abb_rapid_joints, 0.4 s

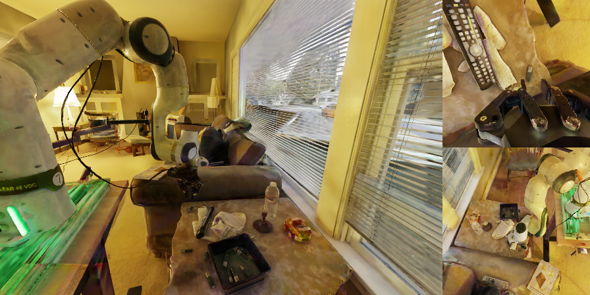R joints 23 51 7 -122 -31 172 4, 406 300 94, -2 3 -100, -82 57 3, 34. Camera 357 -489 587, 24 93 -28, 97 -25 2
MoveAbsJ [23.2,51.3,6.7,-122.2,-31.2,172.3,4.4], vmax, fine, tool0;
g_MoveTo 34.4;

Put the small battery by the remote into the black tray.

MoveAbsJ [28.9,57.3,3.7,-116.1,-28.8,172.3,10.8], vmax, fine, tool0;
g_MoveTo 33.7;
